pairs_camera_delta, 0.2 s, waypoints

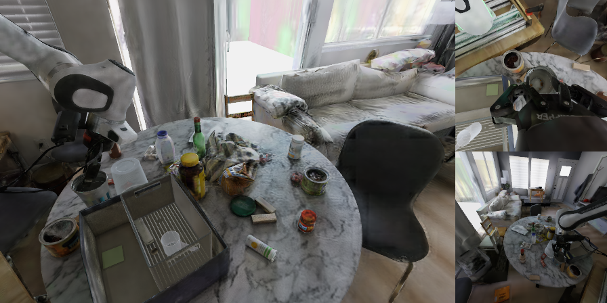R -414 77 655, -46 83 32, -42 -52 74, 61. Camera 584, 0 -81 -59

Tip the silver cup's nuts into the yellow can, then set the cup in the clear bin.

position x=+1 y=+9 z=+9 rotation rx=+1.2 ry=+0.3 rz=-0.4 grip=+1
